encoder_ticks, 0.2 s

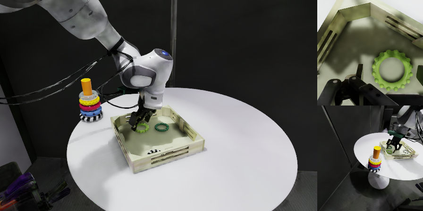R joints 12 44 -8 -98 37 133 60, 638 119 25, -8 33 -94, 98 18 -2, 83. Camera 183 -484 522, 60 64 -47, 73 -68 0
2189,2554,1958,935,2468,3561,2726,83

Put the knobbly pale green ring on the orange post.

2190,2572,1962,947,2477,3578,2727,83
